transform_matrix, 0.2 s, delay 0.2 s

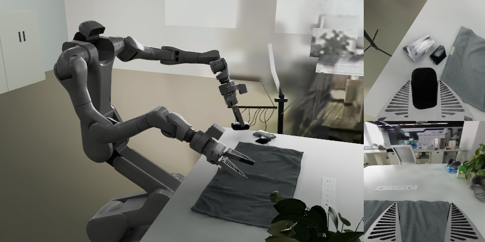R 515 -233 149, 90 0 -43, -1 -100 -3, 119. L 346 426 85, 40 -5 -91, 40 -89 22, 62. Base. Camera 733 -1513 811, -33 88 -34, 94 35 0
right matrix: 0.426 -0.009 0.905 0.515 -0.027 -1.000 0.003 -0.233 0.904 -0.025 -0.426 0.149; gripper: 0.119
left matrix: 0.824 0.397 0.404 0.346 0.452 -0.891 -0.048 0.426 0.341 0.222 -0.913 0.085; gripper: 0.062
base: 0.000 0.000 0.000

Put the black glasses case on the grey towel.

left matrix: 0.824 0.397 0.404 0.346 0.453 -0.890 -0.048 0.426 0.341 0.222 -0.914 0.085; gripper: 0.056
base: 0.019 -0.007 0.000
